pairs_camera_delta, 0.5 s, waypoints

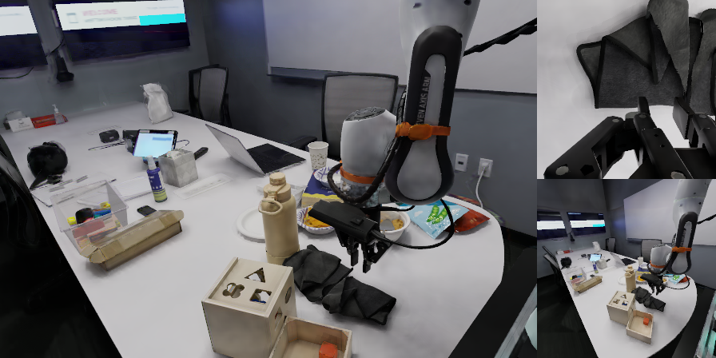R 206 190 747, 9 90 43, -65 -27 71, 29. Camera 604, -10 -90 -42

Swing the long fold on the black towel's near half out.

position x=-3 y=+59 z=+25 rotation rx=-0.8 ry=+0.0 rz=-0.4 grip=+1
